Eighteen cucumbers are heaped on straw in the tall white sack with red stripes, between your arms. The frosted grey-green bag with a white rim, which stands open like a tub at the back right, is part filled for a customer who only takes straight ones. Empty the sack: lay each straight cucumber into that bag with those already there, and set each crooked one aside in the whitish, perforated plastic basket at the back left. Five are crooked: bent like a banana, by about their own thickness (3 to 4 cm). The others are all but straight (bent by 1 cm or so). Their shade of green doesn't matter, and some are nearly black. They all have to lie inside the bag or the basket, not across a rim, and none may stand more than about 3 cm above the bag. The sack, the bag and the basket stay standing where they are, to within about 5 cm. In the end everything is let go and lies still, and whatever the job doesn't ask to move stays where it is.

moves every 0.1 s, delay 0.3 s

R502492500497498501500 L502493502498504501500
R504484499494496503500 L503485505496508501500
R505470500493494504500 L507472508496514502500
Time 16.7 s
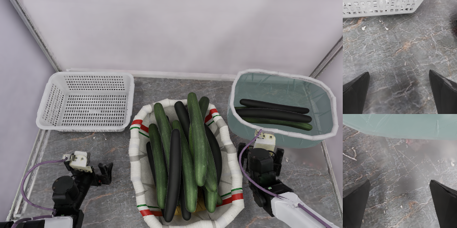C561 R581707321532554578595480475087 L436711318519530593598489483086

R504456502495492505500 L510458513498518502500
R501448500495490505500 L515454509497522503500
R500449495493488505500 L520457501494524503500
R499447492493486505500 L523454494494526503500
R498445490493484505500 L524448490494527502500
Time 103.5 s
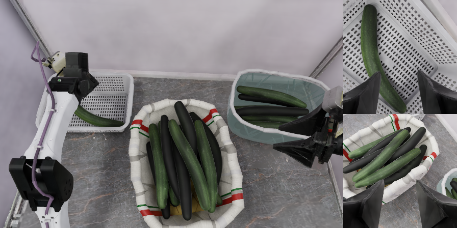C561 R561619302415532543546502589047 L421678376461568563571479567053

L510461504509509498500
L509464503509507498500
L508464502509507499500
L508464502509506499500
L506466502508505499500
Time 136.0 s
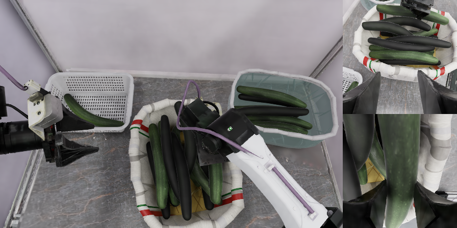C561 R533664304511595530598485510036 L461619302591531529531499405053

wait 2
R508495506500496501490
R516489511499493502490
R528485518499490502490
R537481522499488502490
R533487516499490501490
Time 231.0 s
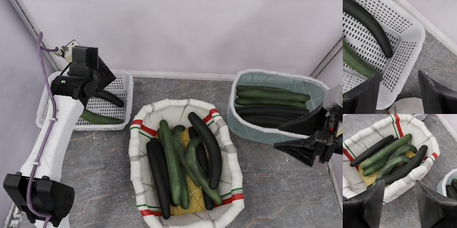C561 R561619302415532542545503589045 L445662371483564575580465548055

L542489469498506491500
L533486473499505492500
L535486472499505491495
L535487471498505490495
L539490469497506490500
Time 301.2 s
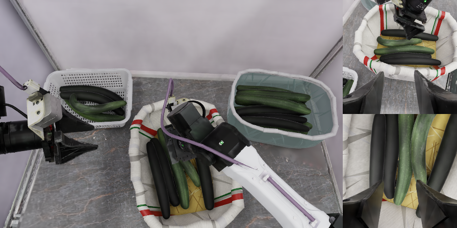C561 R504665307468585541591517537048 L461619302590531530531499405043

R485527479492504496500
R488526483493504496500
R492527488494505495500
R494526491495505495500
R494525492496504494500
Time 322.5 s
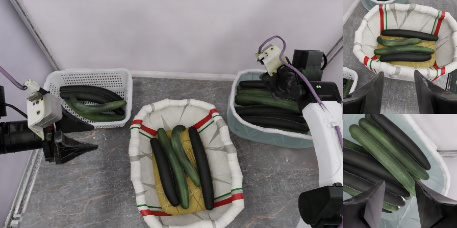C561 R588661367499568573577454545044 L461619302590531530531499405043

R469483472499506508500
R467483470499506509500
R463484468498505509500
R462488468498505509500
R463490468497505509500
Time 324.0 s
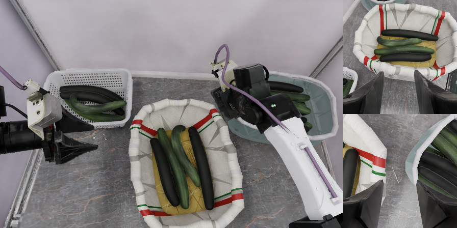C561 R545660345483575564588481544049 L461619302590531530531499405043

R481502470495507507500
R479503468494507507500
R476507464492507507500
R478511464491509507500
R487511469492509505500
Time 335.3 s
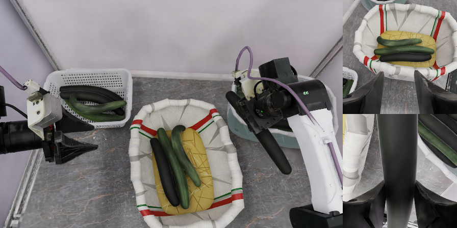C561 R566658330492592537585487551038 L461619302590531530531499405044

R525514526503485493490
R523517527503483493490
R527519531503481493490
R522516526503485495490
R524518527503484495490
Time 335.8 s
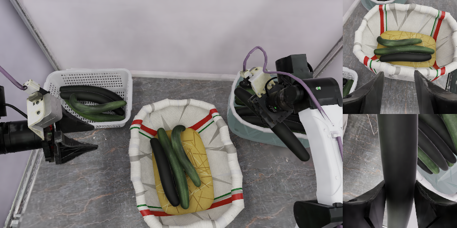C561 R578661339493591540573477565038 L461619302590531530531499405044

R521519528503483495490
R522522532504480495490
R517520526503484496490
R517522527503483496490
R516524527503482497490
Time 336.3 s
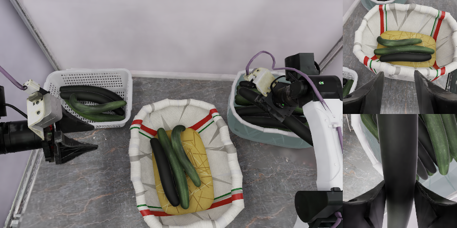C561 R587667347493591540561472574038 L461619302590531530531499405044

R516529530503480497490
R512524524502484498490
R511527523503484500490
R508527522503483501490
R507528524504482502490
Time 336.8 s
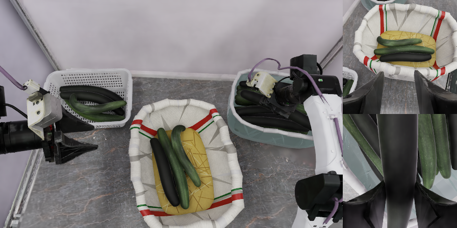C561 R596679356490592539545470584038 L461619302590531530531499405044

R507539523502482503490
R505546520501481505490
R501538516501484505490
R497529510502488504490
R495521506502492504490
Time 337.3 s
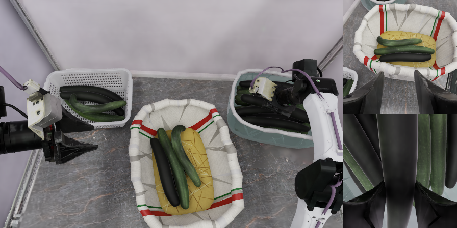C561 R600690362483591538532469589038 L461619302590531530531499405044

R493515503502494503490
R494510502502496503490
R494508502502497503514
R494508501502497503514
R495508501502497503512
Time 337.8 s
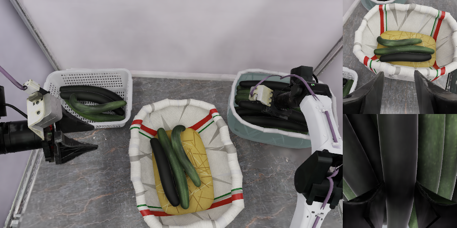C561 R601698364479591536526470592038 L461619302590531530531499405044

R494508497499497503500
R494509497499497504500
R494508497499497504500
R494509497499497504500
R494506496498498503500
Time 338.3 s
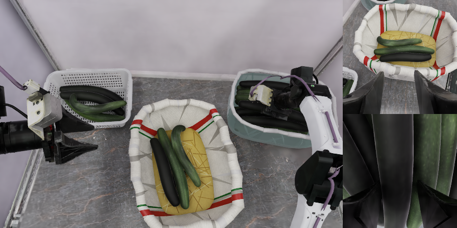C561 R601698366480590538525467591050 L461619302590531530531499405044

R494503496498499502500
R495494493497499502500
R496486490497500501500
R494470492501507504500
R492455495505515505500
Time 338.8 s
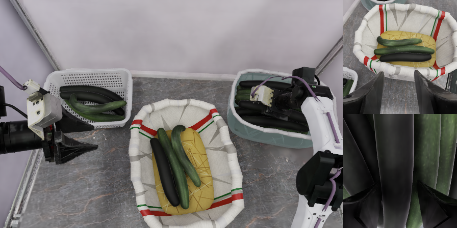C561 R601698365477589539524466591050 L461619302590531530531499405044

R490439498509522506500
R487426500513526507500
R485423502515528507500
R487430502515530506500
R491440502514531506500
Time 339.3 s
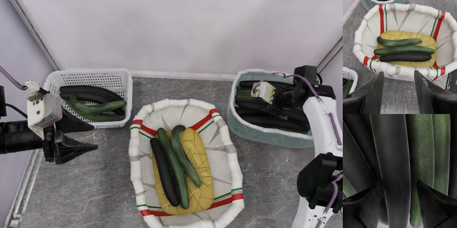C561 R599689365477586546537464586050 L461619302590531530531499405044

R494448502513532507500
R497453503513533507500
R499454504514534507500
R502462502512527505500
R504470500509520503500
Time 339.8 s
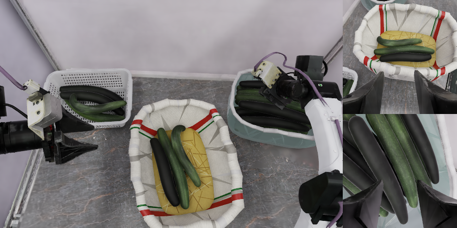C561 R593671368486576564561456566050 L461619302590531530531499405044

R506476499507513501500
R508479498505510499500
R506480497504508499500
R506479497504507499500
R504480497504506499500
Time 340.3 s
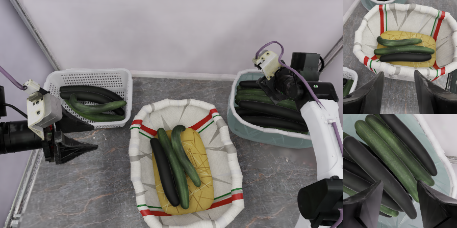C561 R591667369494571570573455551050 L461619302590531530531499405044

R502481498504504499500
R501485499503502499500
R500492501
hold
R500504500
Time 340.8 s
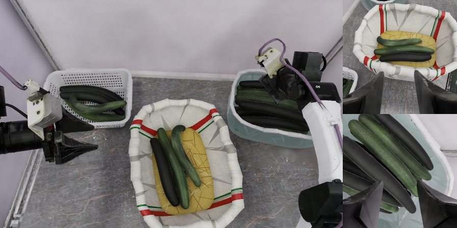C561 R593662368500568573576452545050 L461619302590531530531499405044

R500505500
R499505500
R499505500
R499505500
R500505500
R499505500
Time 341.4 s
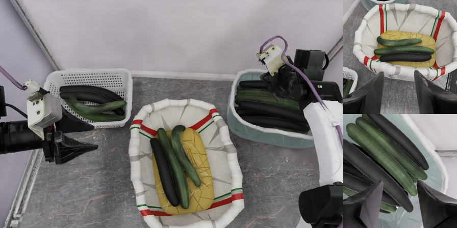C561 R593661368500567574576452544050 L461619302590531530531499405044

R499504501
R500504501
R500504501 L503502505496494504500
R500504501 L506503510492488508500
R500503501 L510506517489482511500
R500503501 L511507523488477512500
R497498492499496503500 L512508531489472512500
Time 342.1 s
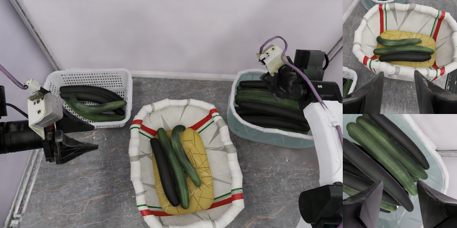C561 R593661368500568574576452544050 L462620303589533530533496406044

R494492484498493506500 L513509536490469511500
R488485472497489510500 L516511541492467510500
R485476462497487513500 L517514545493466509500
R488472464498489512500 L511511542496471506500
R488468460499489512500 L510511541497472505500
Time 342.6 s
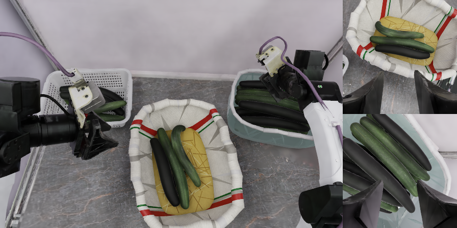C561 R590662367495570572575456549050 L472625307576552539552488415044

R485471458499488513500 L511510538499473504500
R482474458498487513500 L514510536500474504500
R481473455498487514500 L520512534500476504500
R480473453498486515500 L519513534501475504500
R479474451498486515500 L519514535501474504500
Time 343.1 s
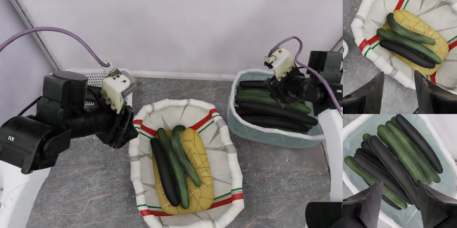C561 R585652356477568569574466558050 L480634315559564550572486432044

R483481460498489512500 L512506530504479502500
R482482459497489512500 L512505528505479502500
R481483458497488513500 L513506527505478501500
R480482454497487515500 L518512528504477502500
R484483461498490513500 L516510526504481502500
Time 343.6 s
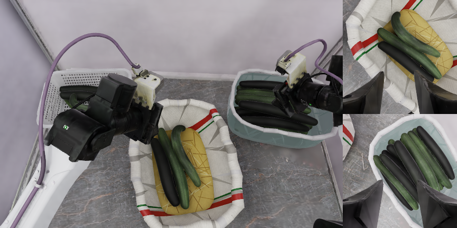C561 R578642342458563565569476568050 L490644320543572555585488449044

R483480458499489513500 L516512525504480502500
R481479457499488514500 L514511524505479502500
R479479453498487515500 L517512523506477502500
R483484461498490513500 L513509521506480501500
R481483459498489514500 L514514519506480501500
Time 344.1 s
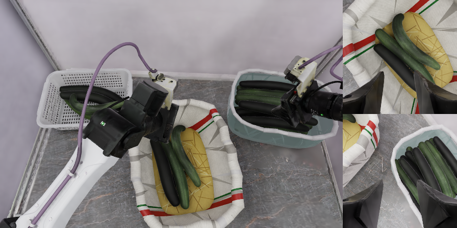C561 R573635331443557560564485575050 L497653324528576559593492465044

R481482456498489515500 L512516520507478502500
R480482454497488515500 L514517520507476502500
R480480453498488516500 L513523520507475503500
R481481455498488515500 L512523517507475503500
R483483460498489515500 L506519514507477503500
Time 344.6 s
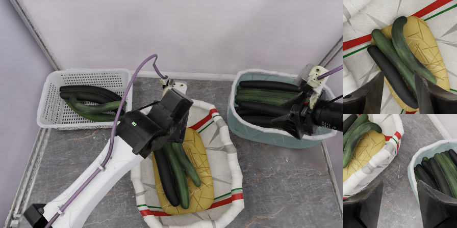C561 R568628320432549554558491581050 L503662326515578561598496481044

R486487467498491513500 L501510513508479502500
R489490472498493512500 L497506512508481503500
R491492476498494510500 L495503510508483503500
R492494479498495509500 L495503510507484503500
R493494482498495508500 L495504508507486504500
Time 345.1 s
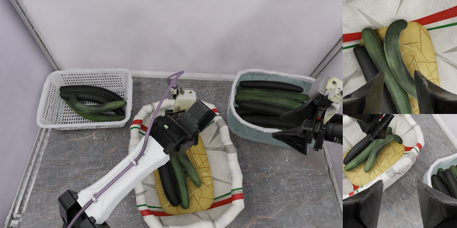C561 R563622309421539547550497586050 L509673327500577563600499502044

R494495483498495508500 L495504508506487504500
R495495484498496508500 L494504507506488504500
R495495484498496508500 L494503507507489504500
R495495485498496508500 L494502507507489504500
R495496486498497507500 L493499507506491504500
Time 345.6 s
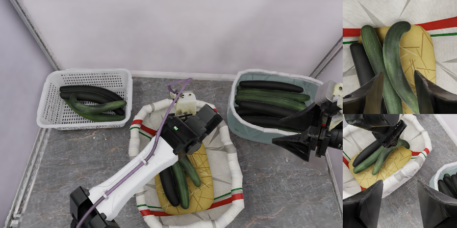C561 R562621306418536545548499588050 L510676328492577564599500512044

R496497488498498506500 L493499507505493505500
R496497489498498505500 L492497508505495505500
R497497490498498505500 L492495508506495504500
R497498491498498505500 L492494507506496504500
R497498492499498504500 L493494507506496504500
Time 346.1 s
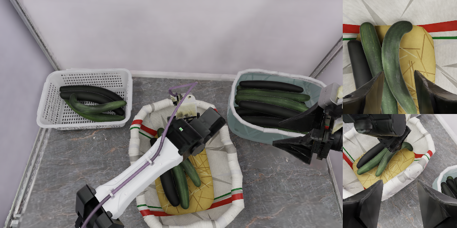C561 R561620304417534544547500588050 L510678327489576564599501517044

R497499494499499503500 L494494506505496503500
R498499497 L495495505504497503500
L497497504503498502500
L498500502
R501501502 L500502500
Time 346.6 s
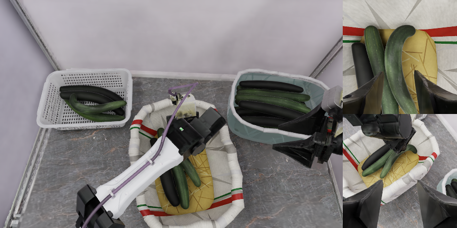C561 R560619302415531542545502589050 L509677329485573567598502520044

R501501502 L500503499
R501501502 L501503499
R501501502 L501502499
R501501502
R501501502
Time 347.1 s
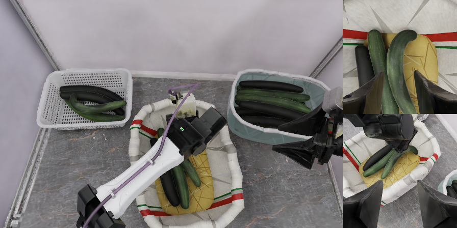C561 R560619302415531542545503589050 L509676330483572568598503521044

R501501502
R501501502
R501501502
R501501502 L500504501499502500500
R501501502 L500507503498503501500
R501501502 L500509505498505501500
R501501502 L501509507498506501500
L501516505496506502500
L499520503495505503500
L497526503494503504500
L495532502493502505500
L494532502493501505500
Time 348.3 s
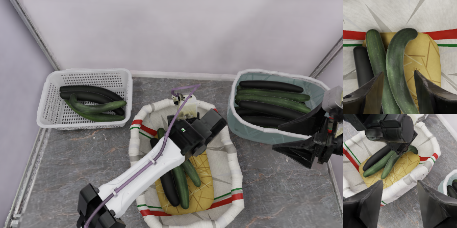C561 R560619302415531542545503589050 L509680330484572567598506517044

L494529502494501504500
L494523502495501503500
L495516503496501501500
L496513503496501501500
L496512504496501501500
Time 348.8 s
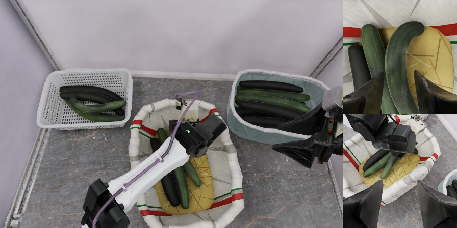C561 R560619302415531542545503589050 L508690329478575562598515516044

L496514503496501501500
L496513503496501501500
L496511502496501501500
L495513502496501501500
L495513502496501501500
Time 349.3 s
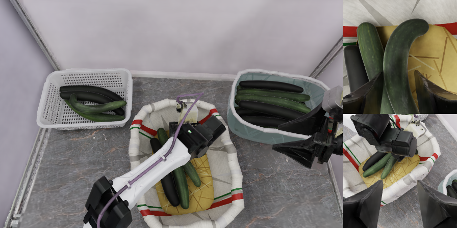C561 R560619302415531542545503589050 L507693329477576561597517516044

L495513502496501501500
L495513501496501501500
L494512501496501501500
L494511500496501501500
L493510500496500502500
L492509499496499502500
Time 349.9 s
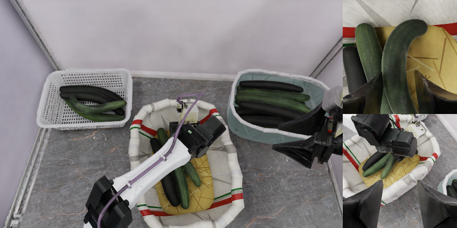C561 R560619302415531542545503589050 L508694330477576561597517515044

L492508498496499502500
L492508498496499502500
L492508498496499502500
L492508498496499502500
L492508498496499502500
L492508498496499502500
L492507498496499502500
L492508498496499502500
L492508498496499502470
L492507498497499502470
L493506498497499502478
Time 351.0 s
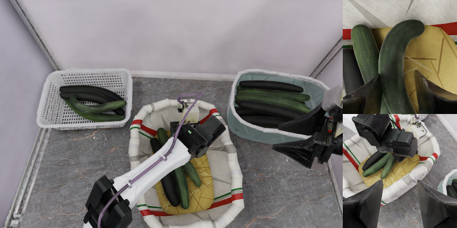C561 R561619302415531542545503589050 L508695330479576561598517514044

L497506499498499501485
L497506499498499501485
L497506499498499501485
L497504499
L497501499499499500490
L498493500500499498490
L499484500502499497490
L498469501504499495490
L496453502506500494490
L494437503509499492490
L493421504512499490490
L494422504514499491490
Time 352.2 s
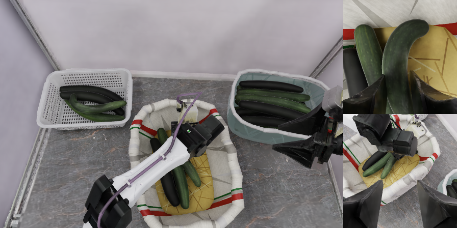C561 R561619302415531542545503589050 L507695330478577560598518514030

L496426504514500492490
L499420503516500490490
L504426503516501491490
L504418504518501489490
L504422504518501489490
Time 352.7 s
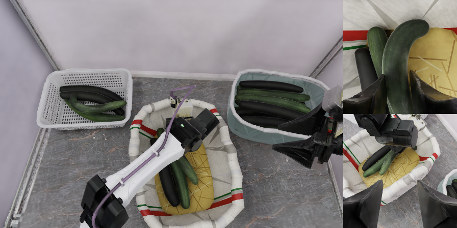C561 R561619302415531542545503589050 L503690330477578558597517515030

L504426504517501490490
L504431504516501490490
L504436504516500491490
L504439503515500492490
L505440503515500491490
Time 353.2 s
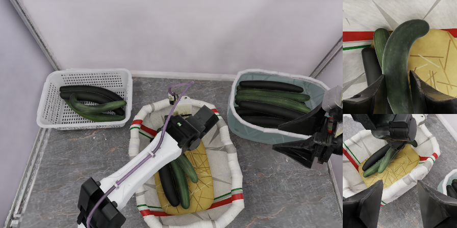C561 R561619302415531542545503589050 L503685330480577560598514515030

L504442503515500492490
L502451501513500493490
L502466501509500496490
L503484502505500498490
L506500502
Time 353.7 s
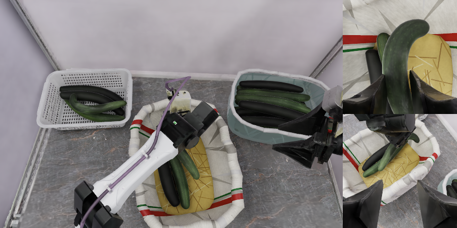C561 R561619302415531542545503589050 L502674331483573566598508516030

L504512501
L503513501
L502513501
L502513501
L502513501
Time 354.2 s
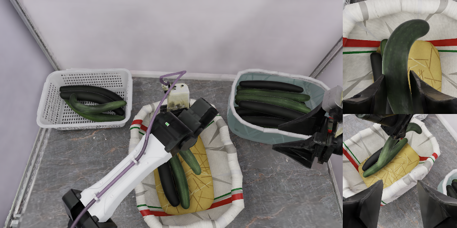C561 R561619302415531542545503589050 L503666331486569571599503517030

L502512501
L501508501
L500504500
hold
hold
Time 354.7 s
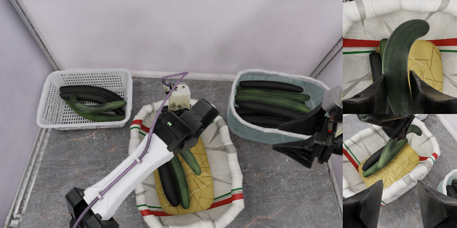C561 R561619302415531542545503589050 L503669332484570570598505517030

hold
hold
hold
L501498499
L492491497499499496490
